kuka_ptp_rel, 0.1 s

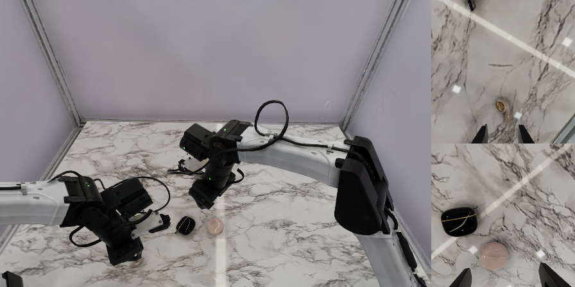R joints 57 127 115 -64 2 3, 275 4 105, 16 17 -97, 80 -60 3, 66. L joints -55 81 46 -44 2 6, 144 183 55, 9 -17 -98, -88 -48 1, 30. Camera -158 -6 673, 75 -1 -66, 0 -100 2

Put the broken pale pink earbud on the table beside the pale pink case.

R: GRIP(65.8)
L: PTP_REL {A1 -0.05, A2 0.01, A3 -0.09, A4 0.02, A5 -0.01, A6 -0.05}
L: GRIP(30.4)
